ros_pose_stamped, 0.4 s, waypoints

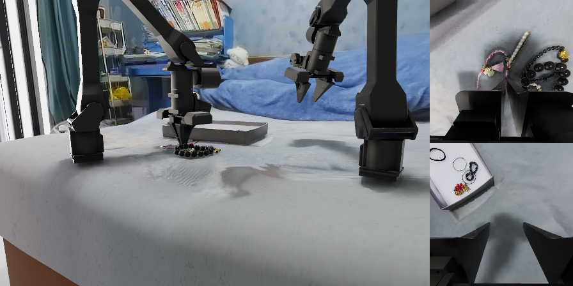R 362 -199 127, 25 23 -94, 67 -74 0, 59. L 167 133 17, 0 1 -100, -62 -78 -1, 0. Camera -605 -127 172, 96 21 -19, 22 -98 -1
right_pose: {position: {x: 0.3624, y: -0.1993, z: 0.1269}, orientation: {x: -0.920, y: -0.354, z: -0.158, w: 0.062}}
right_gripper: {position: 0.0590}
left_pose: {position: {x: 0.1669, y: 0.1329, z: 0.0171}, orientation: {x: -0.944, y: 0.331, z: 0.000, w: 0.006}}
left_gripper: {position: 0.0003}

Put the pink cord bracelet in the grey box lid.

right_pose: {position: {x: 0.3624, y: -0.1994, z: 0.1269}, orientation: {x: -0.920, y: -0.354, z: -0.158, w: 0.062}}
right_gripper: {position: 0.0592}
left_pose: {position: {x: 0.1683, y: 0.1313, z: 0.0903}, orientation: {x: -0.944, y: 0.331, z: -0.002, w: 0.004}}
left_gripper: {position: 0.0000}
